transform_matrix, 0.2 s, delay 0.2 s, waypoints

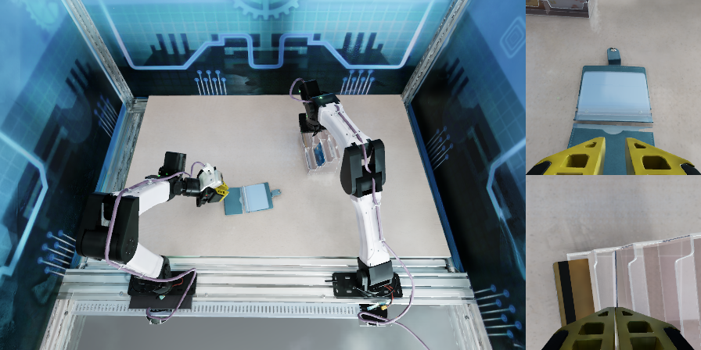R 539 -175 84, 41 -10 -91, 3 -99 12, 0. L 275 130 91, 16 -85 -51, -98 -19 1, 14. Camera -159 -6 953, 50 1 -87, 1 -100 -1
right matrix: 0.914 0.026 0.406 0.539 0.072 -0.993 -0.098 -0.175 0.400 0.119 -0.909 0.084; gripper: 0.000
left matrix: 0.107 -0.981 0.159 0.275 -0.494 -0.191 -0.848 0.130 0.863 0.013 -0.505 0.091; gripper: 0.014

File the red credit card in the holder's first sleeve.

right matrix: 0.920 0.025 0.392 0.539 0.072 -0.992 -0.107 -0.175 0.386 0.127 -0.914 0.079
left matrix: 0.116 -0.981 0.157 0.275 -0.496 -0.194 -0.846 0.130 0.860 0.020 -0.509 0.091
